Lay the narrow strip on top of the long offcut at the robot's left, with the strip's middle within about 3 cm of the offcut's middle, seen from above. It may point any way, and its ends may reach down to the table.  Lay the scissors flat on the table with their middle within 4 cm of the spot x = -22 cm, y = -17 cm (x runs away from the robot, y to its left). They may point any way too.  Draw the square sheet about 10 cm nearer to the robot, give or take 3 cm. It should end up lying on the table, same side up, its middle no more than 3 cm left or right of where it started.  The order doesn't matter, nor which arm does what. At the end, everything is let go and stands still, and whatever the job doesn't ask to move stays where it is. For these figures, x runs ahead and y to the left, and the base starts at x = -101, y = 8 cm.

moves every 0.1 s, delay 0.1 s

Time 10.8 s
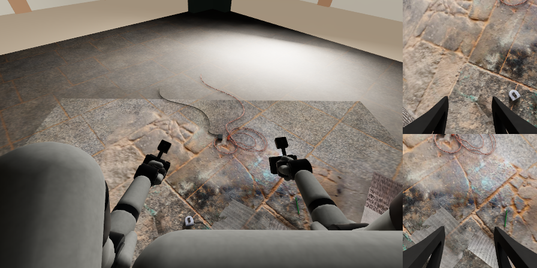C546 R589683381507576564599486506051e575602277 L461686379503573568590527467046e459604273

R505516502 L516521498498509502500
R503518501497500500500 L517520498498510502500
R503522502496499500500 L516524499497511504500
R499513505497499501500 L514520500497508503500
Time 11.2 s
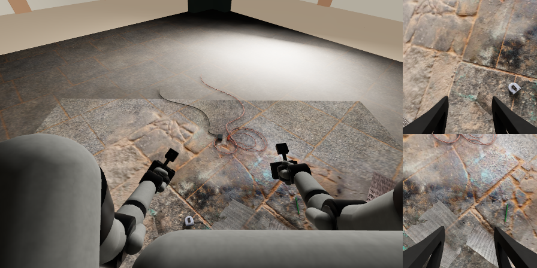C546 R593694378508581558599486506051e573598286 L467697376509577563583529453046e463602279

R500516508499499501500 L513524500498509503500
R505526502497500501500 L517531496497511503500
R501526499497500501500 L514529495497509502500
R497530499496500502500 L514531495497509503500
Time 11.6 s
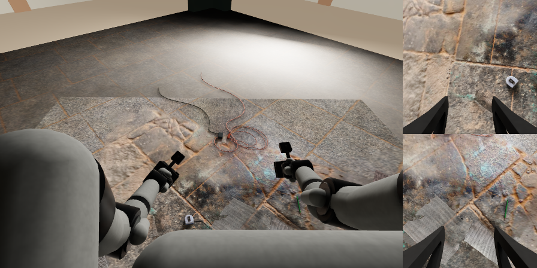C546 R596692379508582556599486506051e570592292 L473698375513579559576530443046e464600282

R499531496496499502500 L514534495497511504500
R503523500497500501500 L508523499498507503500
R503515503 L508516499499504501500
R505517502498500500500 L509522498498506502500
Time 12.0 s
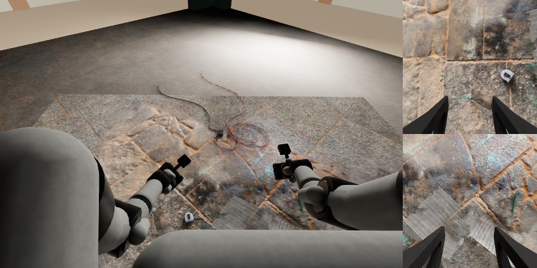C546 R595693378506585553599489507051e570592292 L477698374516581556568532434046e464599283

R505514501 L505520496498505502500
R507521498497500500500 L509525496498508503500
R507516500497500499500 L509517498498506501500
R508513501 L506514499498504501500
